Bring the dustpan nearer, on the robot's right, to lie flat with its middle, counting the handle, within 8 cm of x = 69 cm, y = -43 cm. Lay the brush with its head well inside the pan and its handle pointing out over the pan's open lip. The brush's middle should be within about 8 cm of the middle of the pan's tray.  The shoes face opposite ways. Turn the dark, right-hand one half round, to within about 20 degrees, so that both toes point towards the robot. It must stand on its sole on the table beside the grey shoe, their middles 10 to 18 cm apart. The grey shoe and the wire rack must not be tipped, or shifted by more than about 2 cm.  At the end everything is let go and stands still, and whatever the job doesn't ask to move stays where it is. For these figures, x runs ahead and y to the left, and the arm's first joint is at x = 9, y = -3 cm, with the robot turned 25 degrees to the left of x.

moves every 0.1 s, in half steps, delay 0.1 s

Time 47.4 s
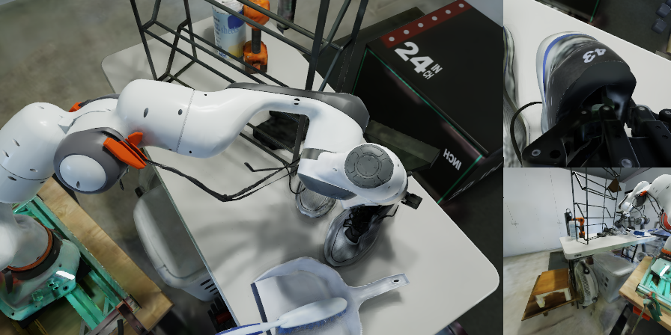C560 R584704352545584530576482438015e437641343

R540620500
R537624494498504504490
R533628491497504506490
R531628489497504506490
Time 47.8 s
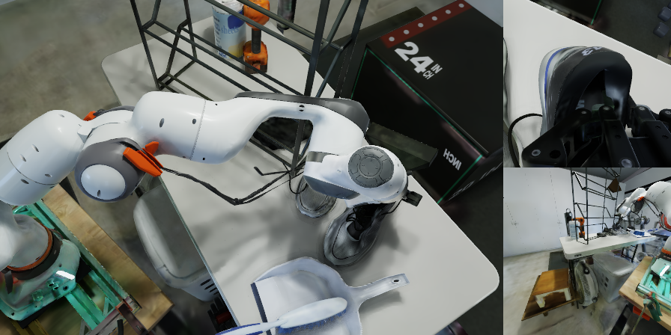C560 R588712356545584530576481438016e440648343

R526608485497504506490
R520584480498504504490
R514546485
R509536495
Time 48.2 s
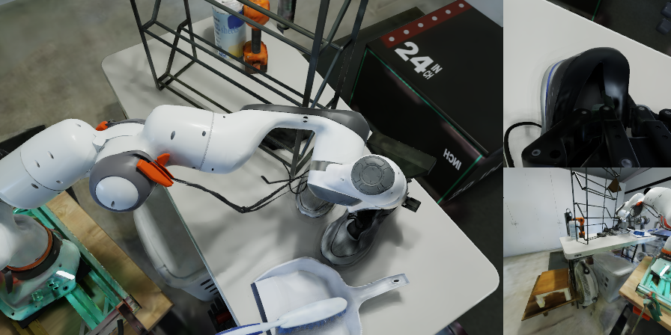C560 R590720356544584530576482438015e443655342

R508526499
R508518503
R506518503
R506518503
R506518501
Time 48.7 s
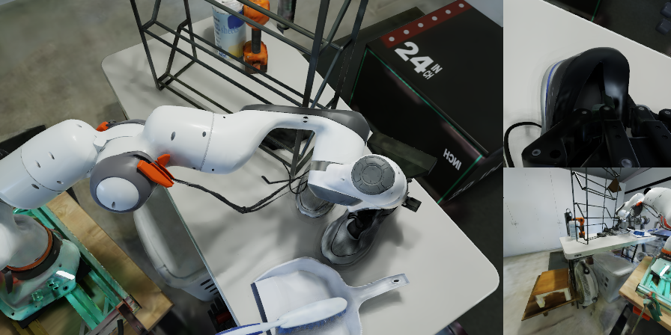C560 R590720356545584530576482437015e443655342

R506518501
R506518499
R506518499
R506518499
R504518498
R504516498
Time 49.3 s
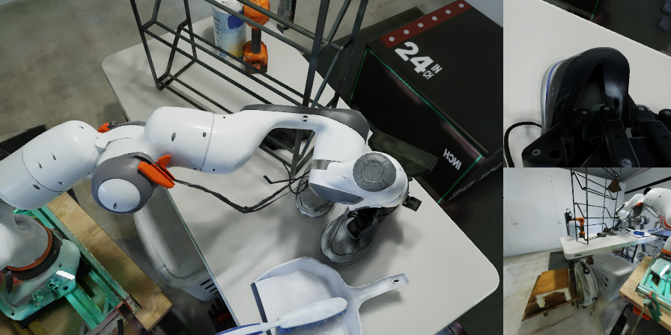C560 R591720356544585529576483437015e443657341

R504516498
R498508498498500500523
R494500497498500500523
R494500497498500500523
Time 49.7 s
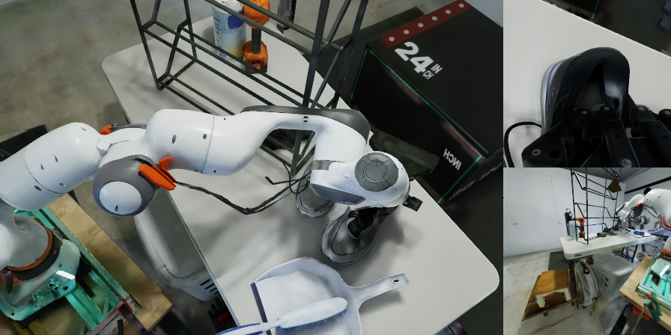C560 R591720356543585529576483437024e444657341

R494496497498500500515
R492482497498500500506
R488468495
R483448492
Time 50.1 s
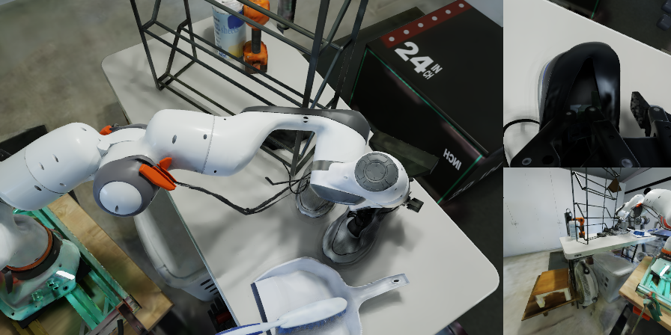C560 R591720356543586528576482437038e444657341

R477426490
R463408484
R452396477
R443396472
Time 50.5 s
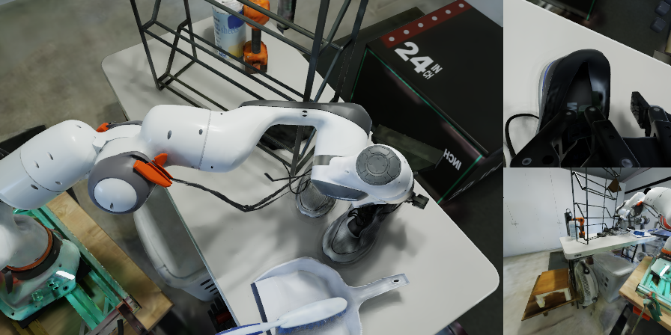C560 R591710354546585527575480437038e442652341

R437402469503498506500
R438424475503498506500
R444444482504496504500
R450470493504496504500
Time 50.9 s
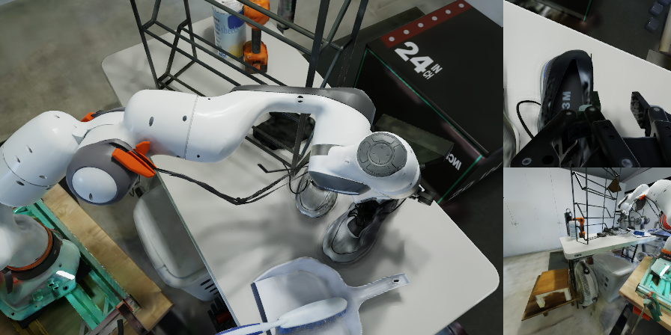C560 R587696349546585527574480436038e439643340

R458488500502496504500
R464498502502494504500
R467500505502494504500
R472496503502494502500
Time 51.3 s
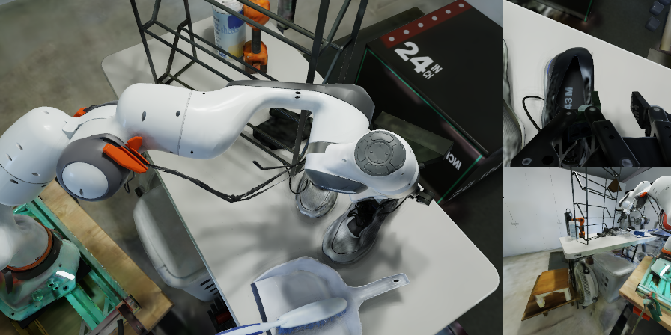C560 R586695348545585527574481436038e437640341

R472494503
R474496501
R476504495
R481516490
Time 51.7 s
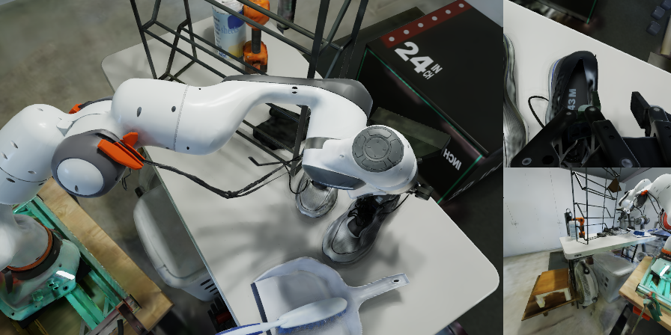C560 R584692350545585529576481438038e436638341

R487522487
R495520489
R502512496
R506504501
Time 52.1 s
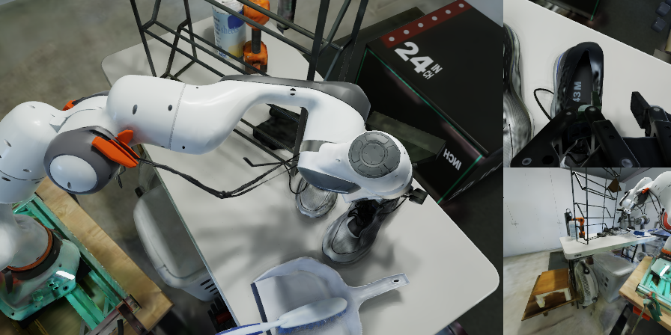C560 R581695349543586529576483438038e435636341

R508498503
R510496503
R510496503
R510496501
R508496501
R508498501
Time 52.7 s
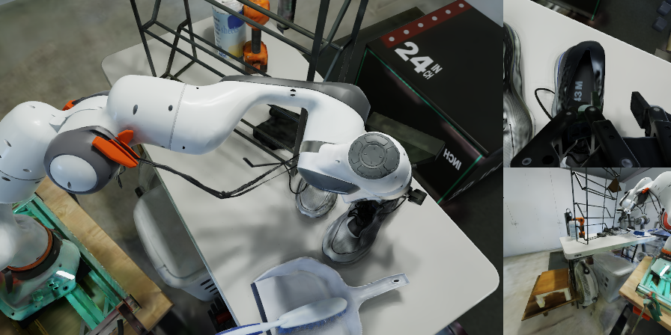C560 R581695349543586529576483438038e434636341

R508498499
R506500499
R506502499
R504504498
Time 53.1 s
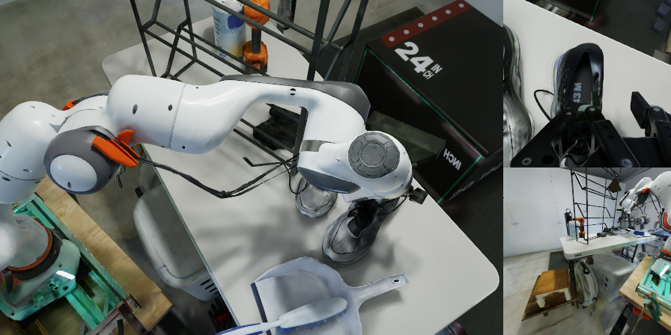C560 R582694349543585529576483438038e435636341

R504504498
R504504498
R504502498
hold
hold
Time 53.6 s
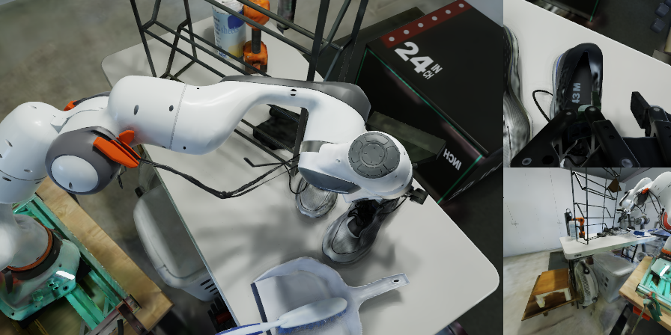C560 R582695349544585529576482438038e435636341

hold
hold
hold
hold
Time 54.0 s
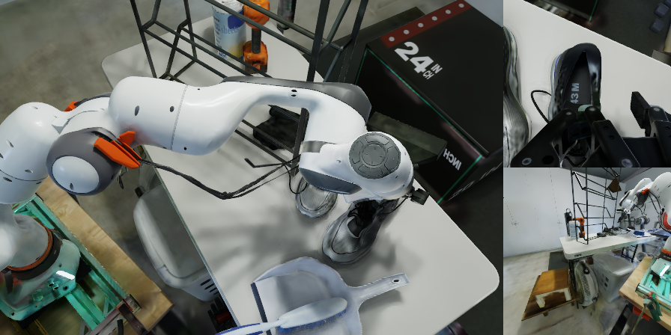C560 R583694349544585529576482438038e435636341

hold
hold
hold
hold
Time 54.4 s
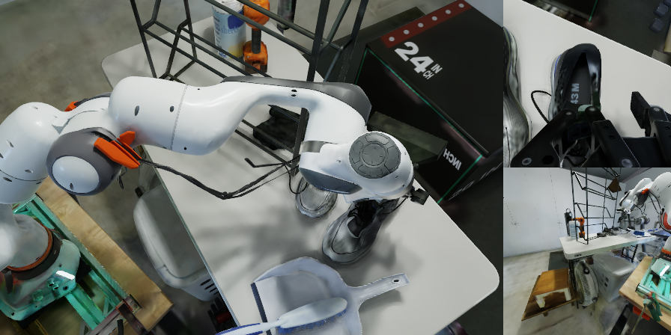C560 R583694349544585529576482437038e435636341

hold
hold
hold
hold
